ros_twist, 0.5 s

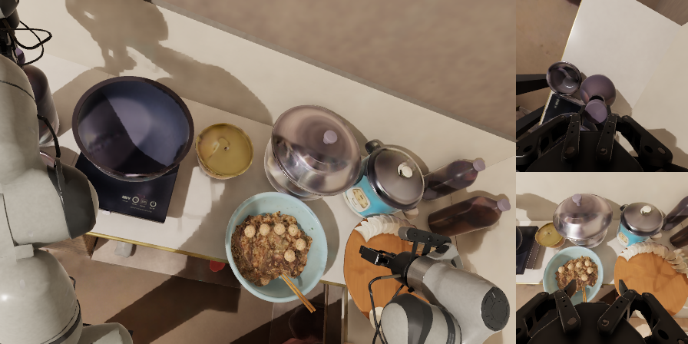R 343 -358 395, 46 1 -89, 0 -100 -1, 88. L 620 624 349, 0 -1 -100, 91 42 -1, 45. Camera 76 227 1175, 44 -26 -86, 13 -93 34

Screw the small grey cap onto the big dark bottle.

right_twist: {linear: {x: 0.000, y: 0.000, z: 0.000}, angular: {x: 0.00, y: 0.00, z: 0.00}}
right_gripper: {position: 0.088}
left_twist: {linear: {x: -0.006, y: 0.010, z: -0.038}, angular: {x: 0.00, y: 0.00, z: 0.00}}
left_gripper: {position: 0.006}
